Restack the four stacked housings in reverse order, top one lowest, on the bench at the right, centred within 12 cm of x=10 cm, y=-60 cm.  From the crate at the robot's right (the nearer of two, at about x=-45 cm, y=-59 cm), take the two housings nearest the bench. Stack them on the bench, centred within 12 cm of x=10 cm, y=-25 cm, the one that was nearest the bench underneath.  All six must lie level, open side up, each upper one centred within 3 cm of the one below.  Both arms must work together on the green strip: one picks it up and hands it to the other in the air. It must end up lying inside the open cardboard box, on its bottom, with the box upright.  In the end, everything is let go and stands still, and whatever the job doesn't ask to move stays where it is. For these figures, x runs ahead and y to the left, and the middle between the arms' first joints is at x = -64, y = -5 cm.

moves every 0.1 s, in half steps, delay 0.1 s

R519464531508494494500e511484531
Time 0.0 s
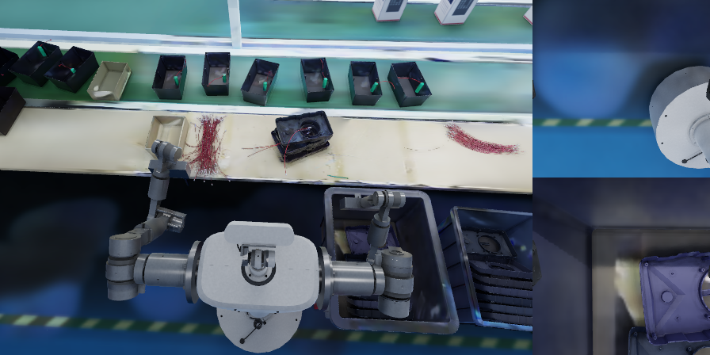C563 R607832379498596527600503497094e621816315 L397829410500600501600500495094e389802355

R556394583523484483500e533452586 L504500499
R563378589525484481500e537442593 L504500499
R535436543513494491500e519468548 L504500499
R510484509
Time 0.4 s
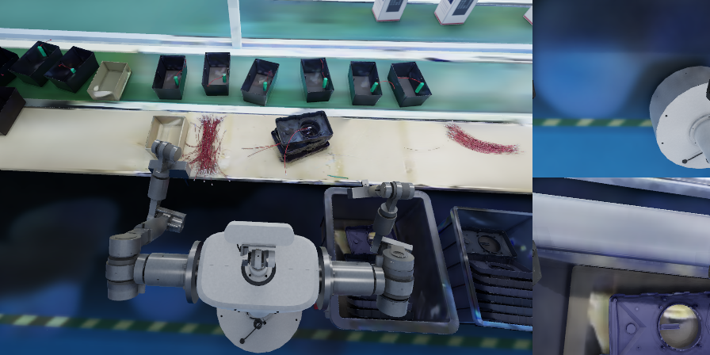C563 R615815392504592539600493507094e625810327 L397829410500600501600500495094e389802355

hold
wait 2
R499494514501500502500e494498507
R491484553507500506500e480492524
R482470601514500512500e461484544
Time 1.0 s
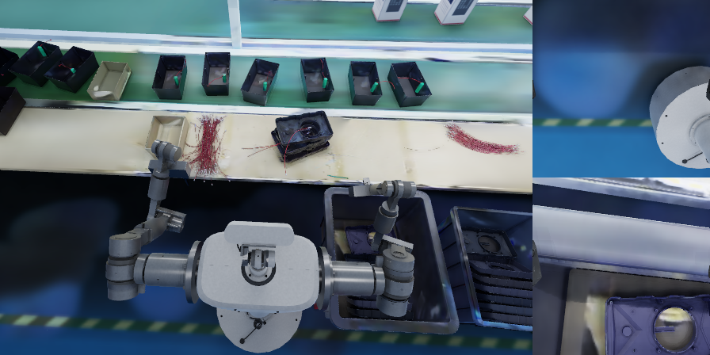C563 R616814395504591541600493507094e624808330 L397829410500600501600500495094e389802355

R474456640521498515500e442474562
R467446663523498514500e427464573
R457440679524496512500e416452583
R446438682524494510500e410442581
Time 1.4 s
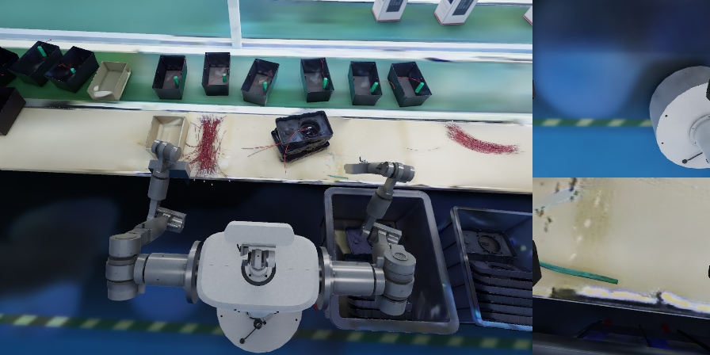C563 R610804426495584554600501508094e612802342 L397829410500600501600500495094e389802355

R434442671521492507500e410436573
R421444658518488502500e412430567
R417448630517486498500e421434553
R418454608515488497500e430440541
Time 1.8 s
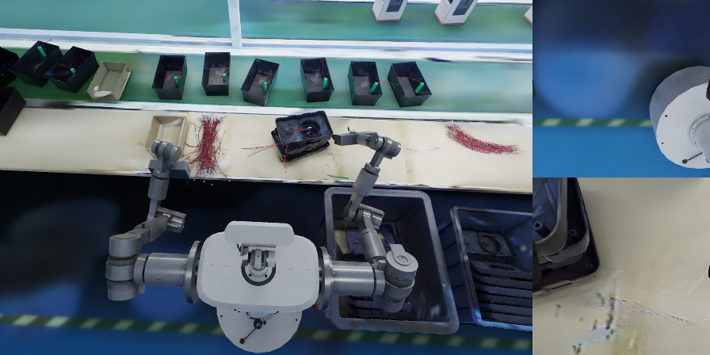C563 R596793461488575565599503515094e594790357 L397829410500600501600500495094e389802355

R430466578511490497500e448452529
R455478543505492497500e470470515
R482490514e490488508
R497498503
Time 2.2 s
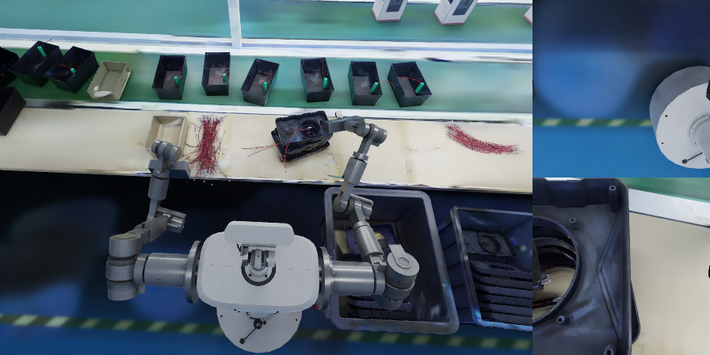C563 R584787475484571569598500522094e584781362 L397829410500600501600500495094e389802355

hold
hold
hold
R503510495500500500460
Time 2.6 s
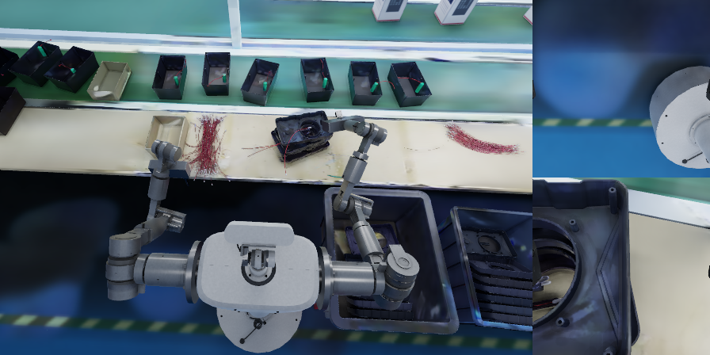C563 R584787475484571569598500522094e584781362 L397829410500600501600500495094e389802355

R507520489500500500460
R507526489500500500460
R506520491500500500474
R503522495500500500488
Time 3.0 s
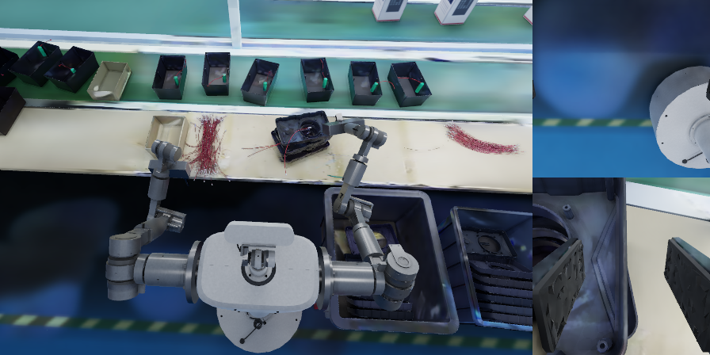C563 R585790474485571569598500522040e585784360 L397829410500600501600500495094e389802355

R500524500
R500524500
R500522500
R500522500
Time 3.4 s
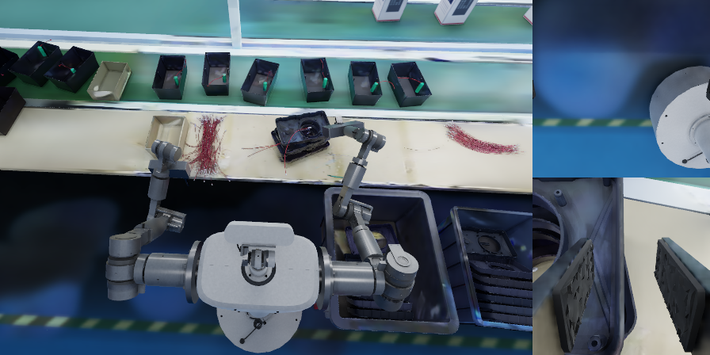C563 R586794473485571569598500522033e585786358 L397829410500600501600500495094e389802355

R500518500
R500516500
R500508500500500500468
R500502498500500500468
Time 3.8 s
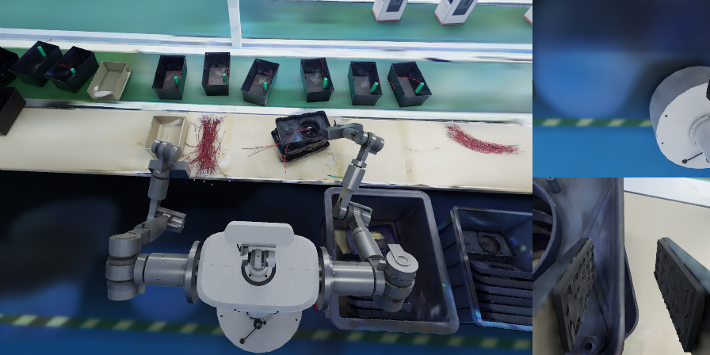C563 R586798473485571569598500522023e585788357 L397829410500600501600500495094e389802355

R500500500500500500487
hold
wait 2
R500488500
R500476500
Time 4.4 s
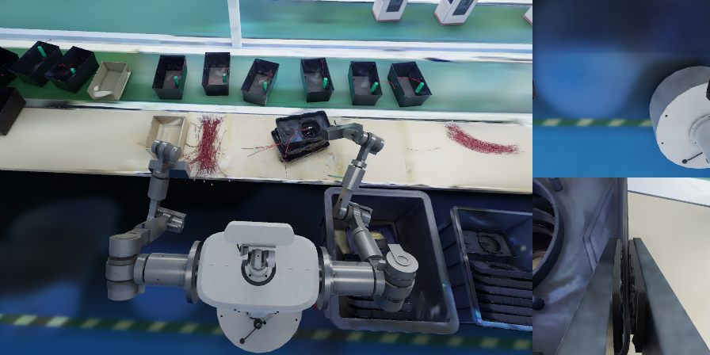C563 R586798473485571569598500522002e585788357 L397829410500600501600500495094e389802355

R500472500
R500472500
R502474500
R500486502
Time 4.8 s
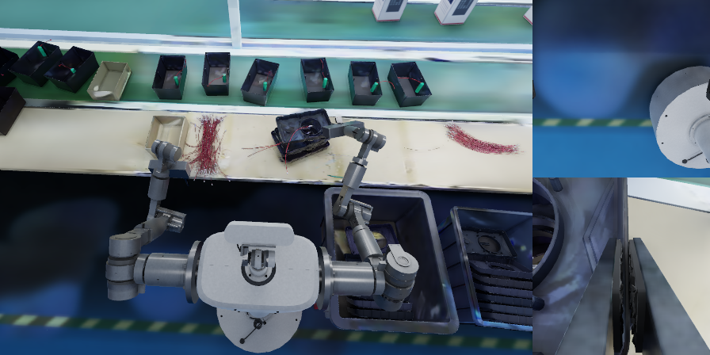C563 R586794473485571568597500522002e585786359 L397829410500600501600500495094e389802355

hold
Re510502500
Re510502500
hold
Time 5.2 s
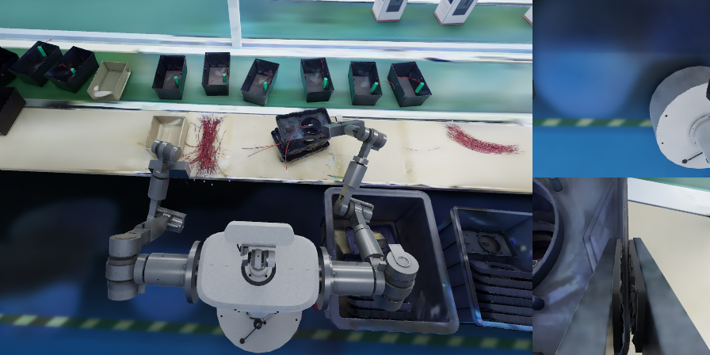C563 R586792473485571569598500522002e585785360 L397829410500600501600500495094e389802355

hold
hold
hold
hold
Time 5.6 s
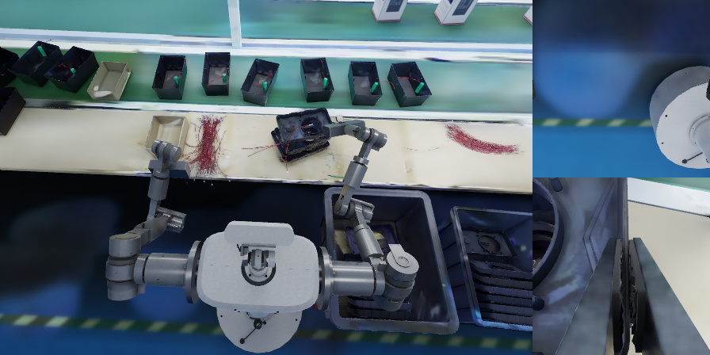C563 R586792473485571569598500522002e586785360 L397829410500600501600500495094e389802355

hold
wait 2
R533502502502504500499e510502500
R616504505503514505499e533502502
R716512501506528508499e559500502
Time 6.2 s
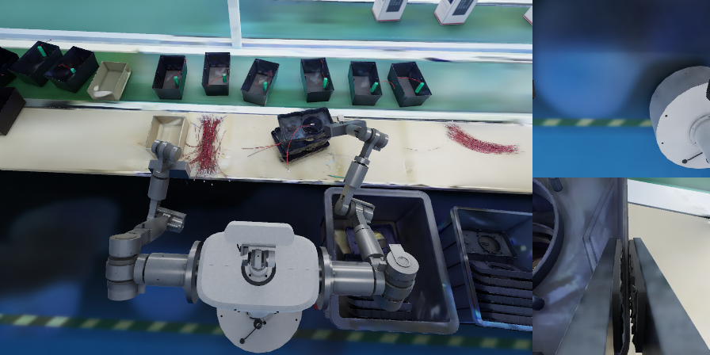C563 R591792474486570570598501520002e588785360 L397829410500600501600500495094e389802355

R780520481508538508499e577502498
R782530457504538507499e579500496
R742530445502534507499e569498496
R657522456503524505499e545500494
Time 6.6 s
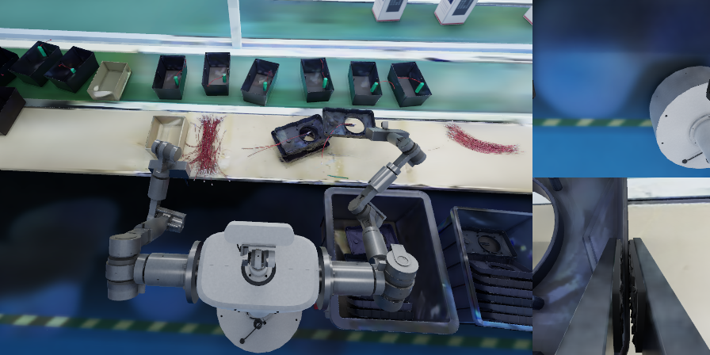C563 R647797468501567575600506494002e602785359 L397829410500600501600500495094e389802355

R560510480502510500499e517502496
R509504496
hold
hold
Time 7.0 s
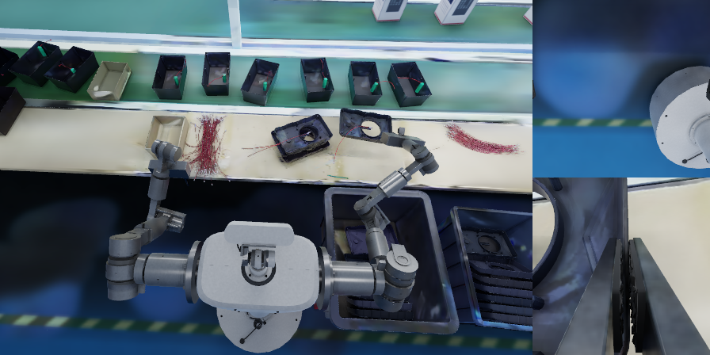C563 R661799464506566575599507487002e607786358 L397829410500600501600500495094e389802355

hold
R529544489497504497499e500510492
R583626462488514491499e498530475
R590648450484516490499e497534470
R540574471491508494499e497518485
R508512494
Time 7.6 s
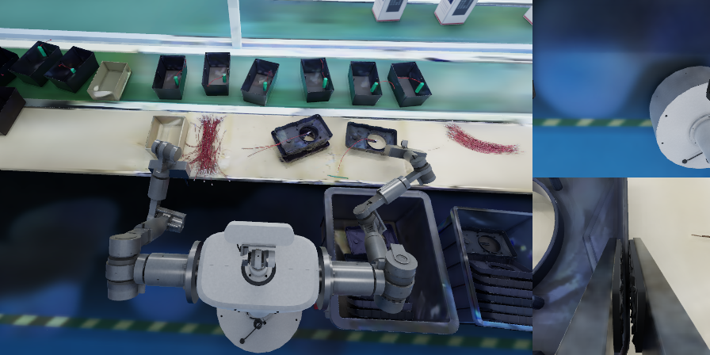C563 R674820457515571569598500479002e606790355 L397829410500600501600500495094e389802355

hold
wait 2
R500512500
R500524500
R500520500
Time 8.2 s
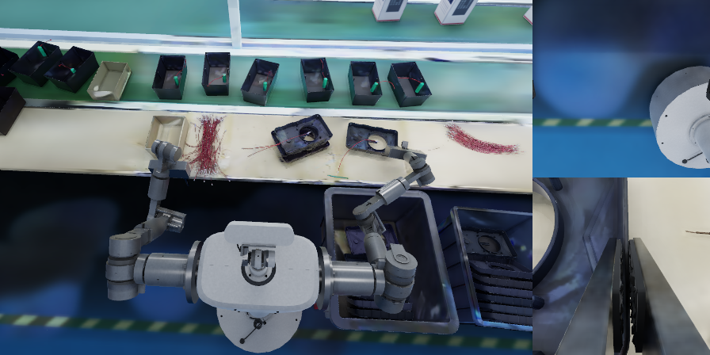C563 R675821457516570569598499478002e606791354 L397829410500600501600500495094e389802355

R500514500
R500512500
R500508500500500500531
R500504498500500500531
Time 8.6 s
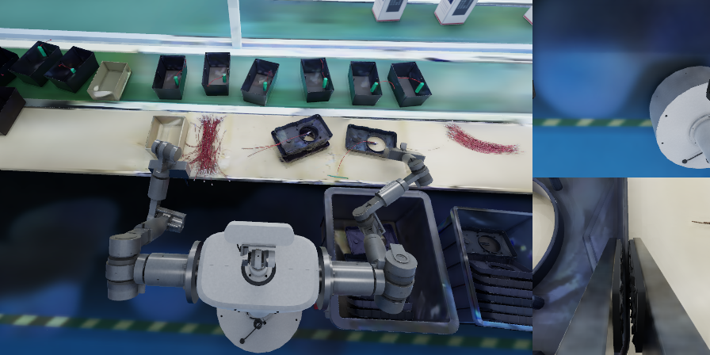C563 R675824457516570569597499478010e606792353 L397829410500600501600500495094e389802355

R500500500498500500515
hold
hold
hold
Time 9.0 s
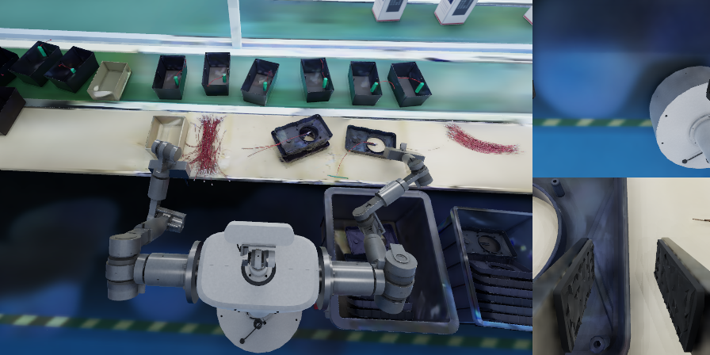C563 R675824457516571569597500477032e606792353 L397829410500600501600500495094e389802355

R499490496
R498478491
R497474489
R497476489
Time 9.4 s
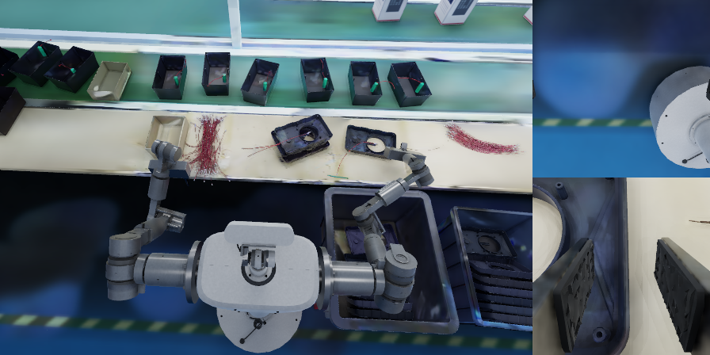C563 R674822456516571569597499478032e606792353 L397829410500600501600500495094e389802355

R498476491
R498474491
R497474489
R497474489
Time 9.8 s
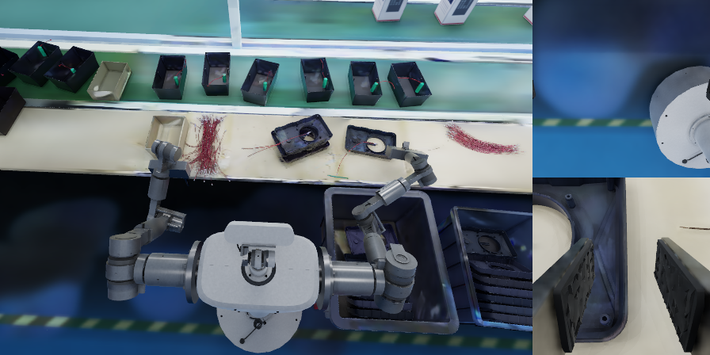C563 R674816454516571569597499478032e605791354 L397829410500600501600500495094e389802355

R498484493
R499484494
R498478491
R498474491
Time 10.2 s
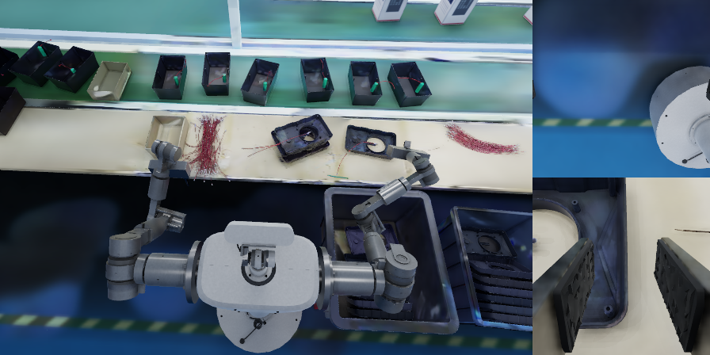C563 R673812452516571569597499478032e605790355 L397829410500600501600500495094e389802355

R498474489e511500498
R498474489e511500498
R498472489
R498474489
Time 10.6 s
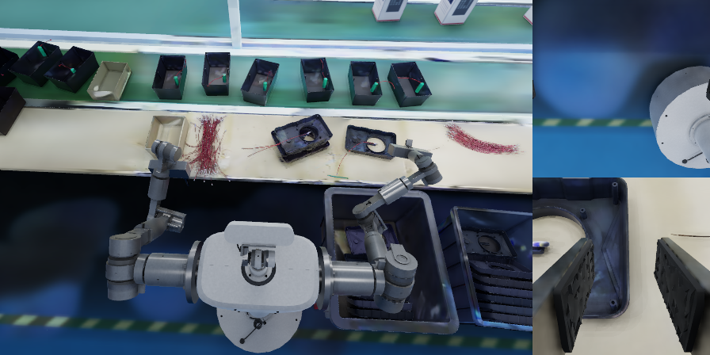C563 R672806450516571569598499478032e606790355 L397829410500600501600500495094e389802355

R498472489
R499482494
R500494498
hold
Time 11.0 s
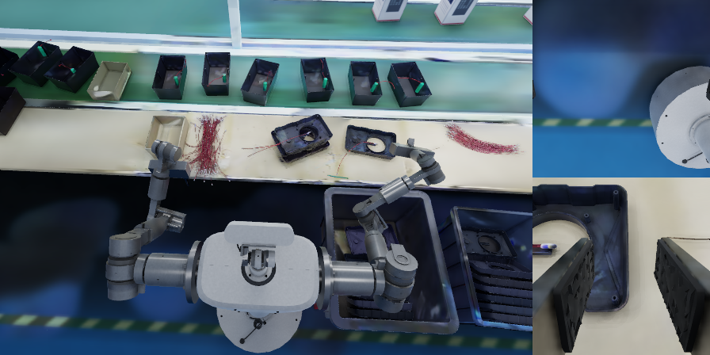C563 R672802449516571569598500478032e605788357 L397829410500600501600500495094e389802355

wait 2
R449494531502488500500e488496505
R326480598503460503500e456482518
R187464647501434502500e424464533
R284472592502456500500e447474522
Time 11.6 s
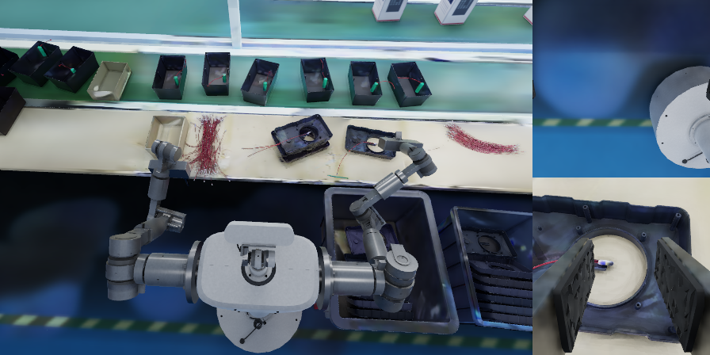C563 R648799462502570571600500497032e601786359 L397829410500600501600500495094e389802355

R268472565500454500500e444472519
R207470561499442498500e433464523
R301476532500460498500e452476513
R405488508500480498500e476486506
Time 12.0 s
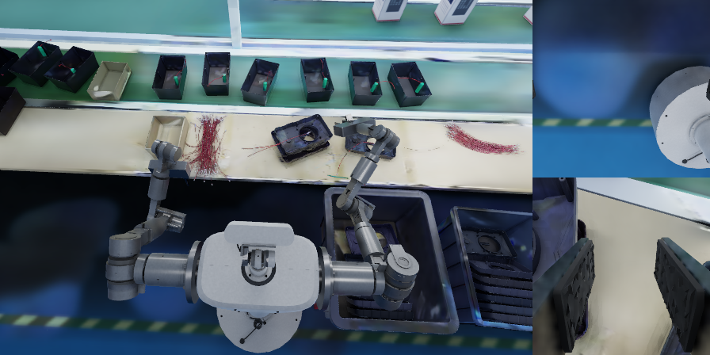C563 R593793476476570567594501534032e587780363 L397829410500600501600500495094e389802355

R454496503498490500500e489492503
R479498501
hold
hold
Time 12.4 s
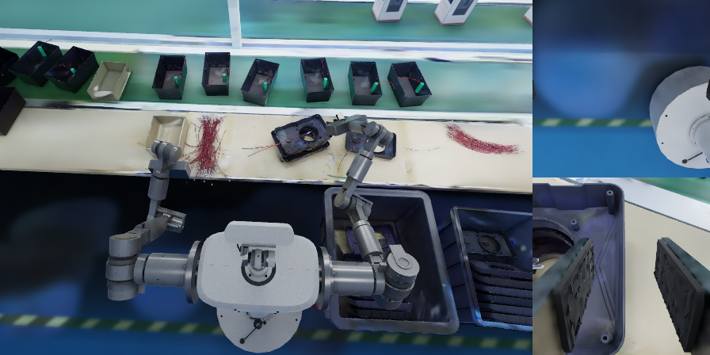C563 R585793477472571565592500540032e585779364 L397829410500600501600500495094e389802355

hold
R500512502
R500524502
R500530500
R500530500
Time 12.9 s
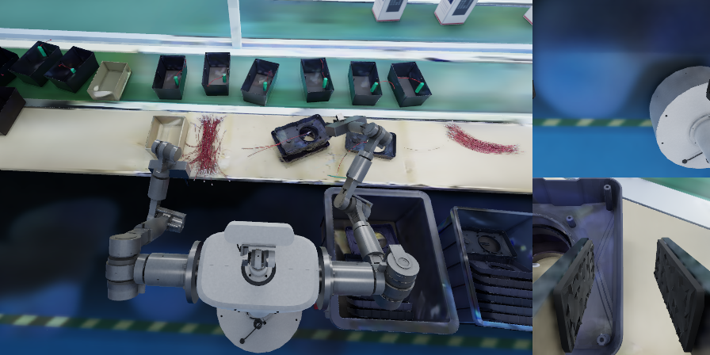C563 R585795477472571565592500539032e585780363 L397829410500600501600500495094e389802355

R500528500
R500528500
R500530500
R500522500e511516490
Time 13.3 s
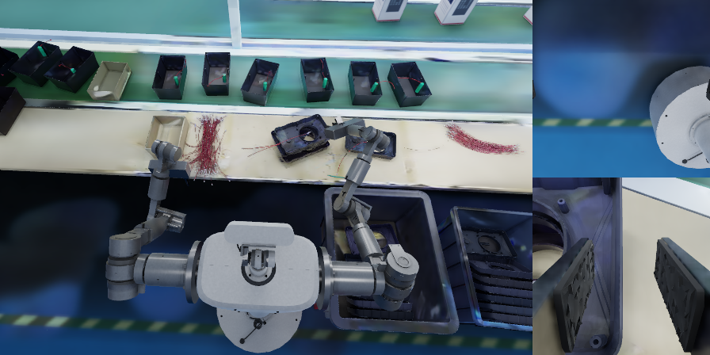C563 R585801477472571565592500539032e585782361 L397829410500600501600500495094e389802355

R500518500e512514493
R502518499
R500520498
R500520500
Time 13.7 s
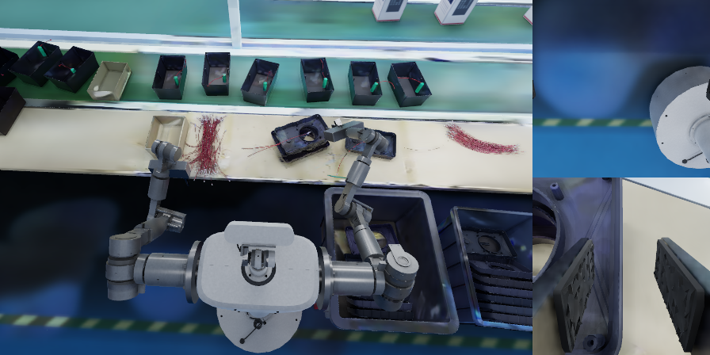C563 R586805477472571565592500539032e587785360 L397829410500600501600500495094e389802355

R500514500
R500508500500500500468
R500502500500500500468
R500500500500500500487
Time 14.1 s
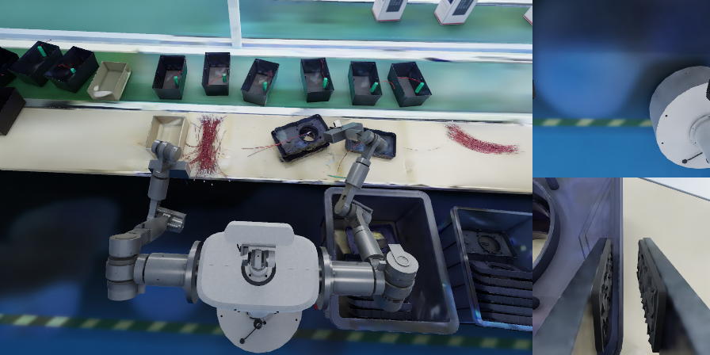C563 R585808477472571565592500539007e586786359 L397829410500600501600500495094e389802355

hold
hold
hold
R500488500
R500476500
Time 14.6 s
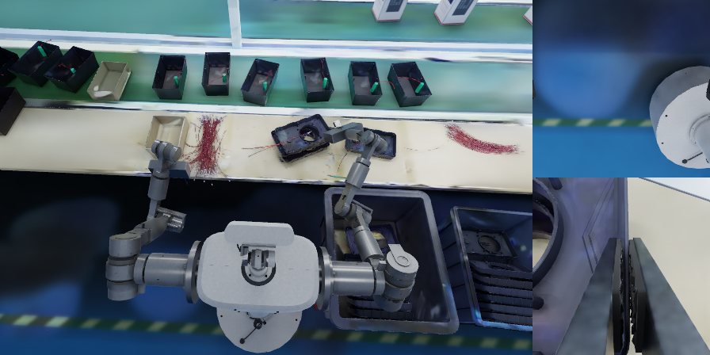C563 R585808477472571565592500540002e587786359 L397829410500600501600500495094e389802355

R500472500
R500472500
R500476500
R500486502
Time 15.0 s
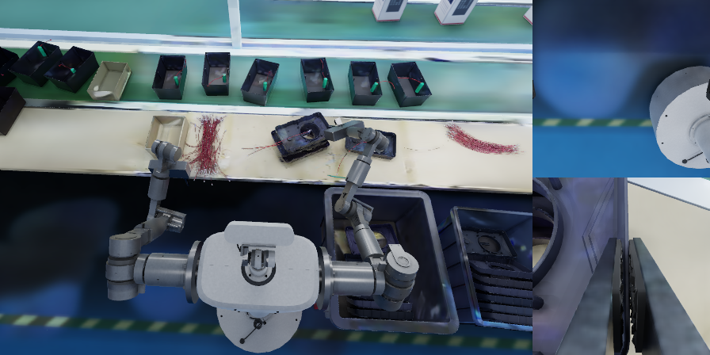C563 R586803477472571565592500540002e587784360 L397829410500600501600500495094e389802355

R500496502
hold
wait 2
R516496502502502500499e502500500
R558490508504510499499e507496504
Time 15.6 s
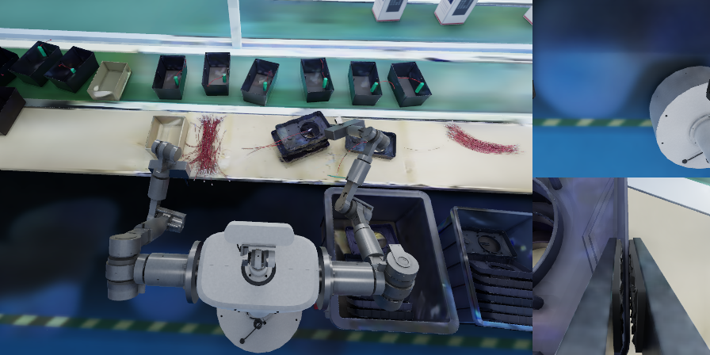C563 R586801477472571565592500540002e587783361 L397829410500600501600500495094e389802355

R612484513506518499499e517488508
R660484510506526499499e526482512
R694490497506532499499e532478514
R710502481504534499499e534478514
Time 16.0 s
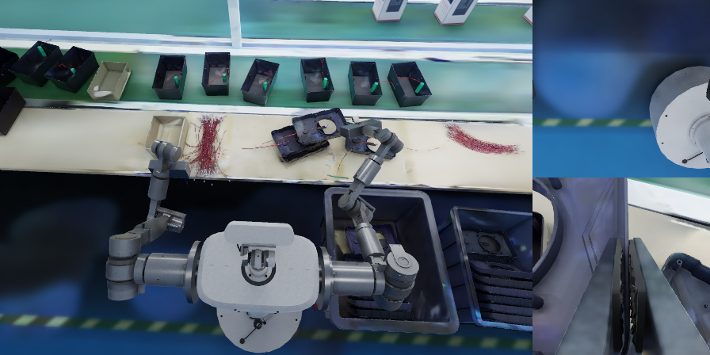C563 R612799479483568571597498526002e591780363 L397829410500600501600500495094e389802355

R713518463500536500499e538476513
R705532445498536501499e538476513
R678544434495532503499e535480510
R644548434493526504499e531482508
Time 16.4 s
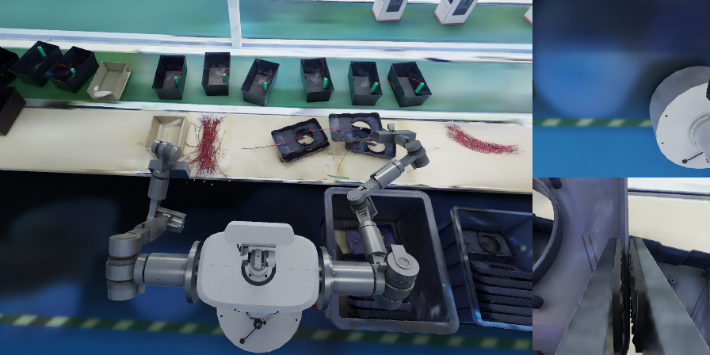C563 R656804470502568573600498500002e598776365 L397829410500600501600500495094e389802355

R599542446493518502499e523488506
R558526465498512501499e514494503
R522510487e504498501
hold
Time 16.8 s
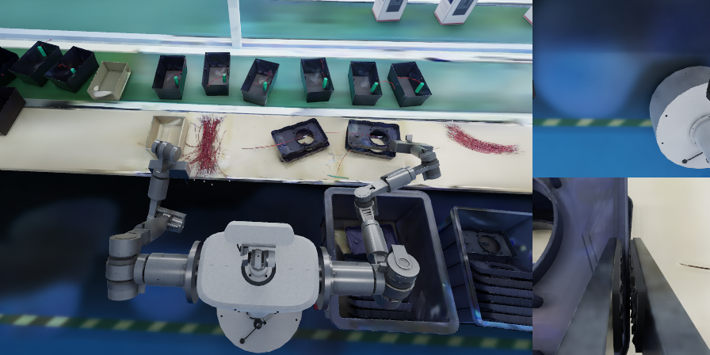C563 R675811460509571570599499487002e602774366 L397829410500600501600500495094e389802355

hold
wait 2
R500512500
R500524500
R500526500
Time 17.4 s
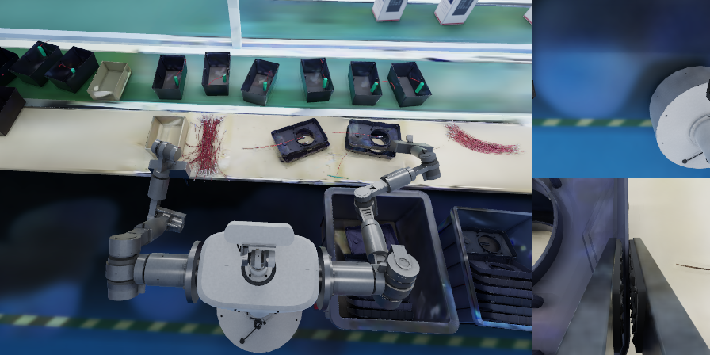C563 R676812460510571570599499487002e603774366 L397829410500600501600500495094e389802355

R500520500e514528483
R500516500e519530482
R503510497498498500531
R500504498500500500531
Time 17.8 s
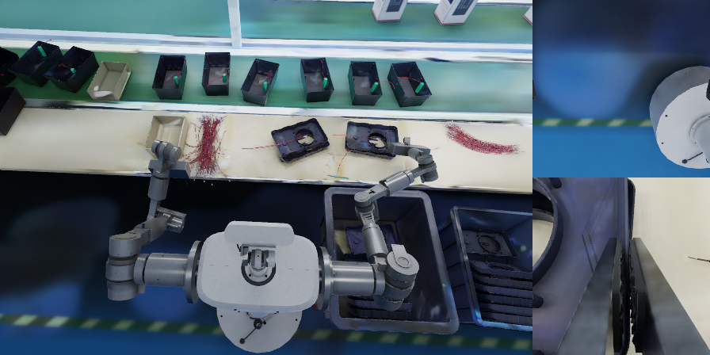C563 R675816460509571570599499487010e604779363 L397829410500600501600500495094e389802355

R500500500500500500515
hold
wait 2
R500488500
R500476500
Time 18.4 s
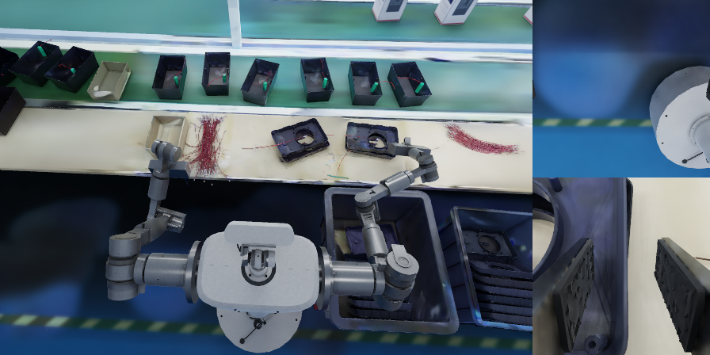C563 R675816460509571570599500487033e605779363 L397829410500600501600500495094e389802355

R500472500
R500472500e513504497
R500472502e515506496
R502472499
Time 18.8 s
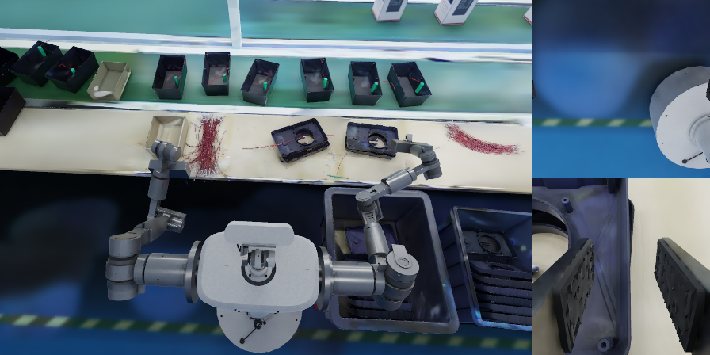C563 R675810461509571570599500487033e605777364 L397829410500600501600500495094e389802355

R502472499
R502476500
R500490500e510508494
Re510512492
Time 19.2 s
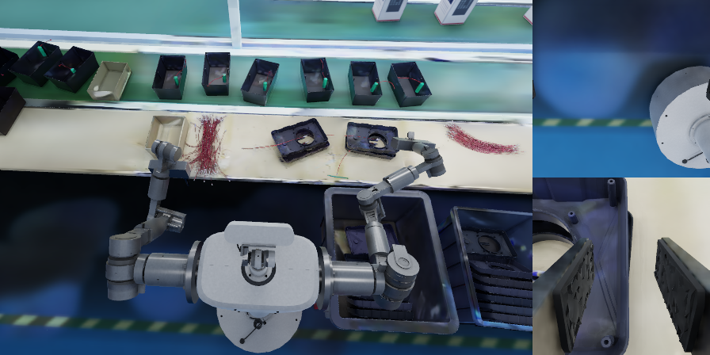C563 R675805461509571570599500488033e607776365 L397829410500600501600500495094e389802355

hold
hold
hold
R474496514500496500500e493500502
R405486545498484501500e474496506
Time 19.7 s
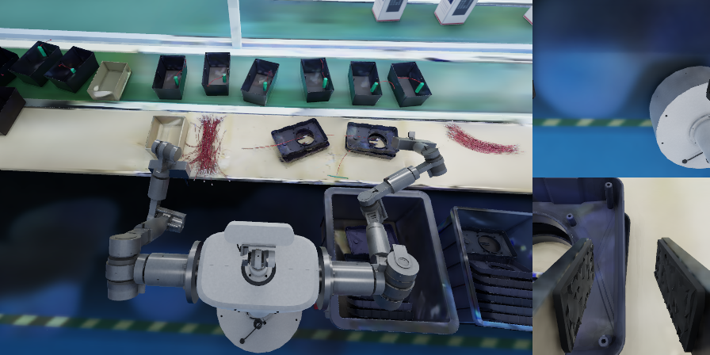C563 R675804461509571570599499487033e607777364 L397829410500600501600500495094e389802355

R317478575496470501500e452492511
R246478583492460500500e431488512
R208486567488454499500e423486512
R211492539484456496500e426484509
